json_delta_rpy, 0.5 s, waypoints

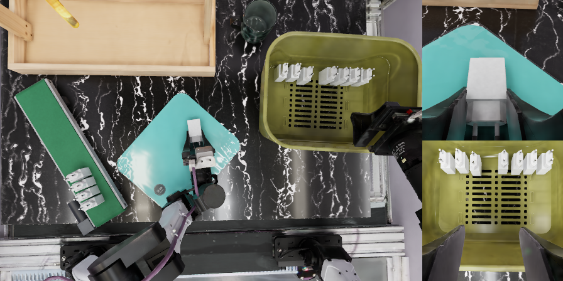R 360 -334 274, 77 -4 -63, -6 -100 0, 56. L 343 19 21, 99 12 -11, 11 -99 -4, 36. Camera 313 0 741, 1 -4 -100, -2 -100 4

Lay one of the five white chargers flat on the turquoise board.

{"right": {"position": {"x": 0.1, "y": 0.0, "z": 0.0}}, "left": {"position": {"x": 1.4, "y": -1.4, "z": 2.7}, "rotation": {"roll": -1.4, "pitch": -1.3, "yaw": 1.2}, "grip": 0.29}}
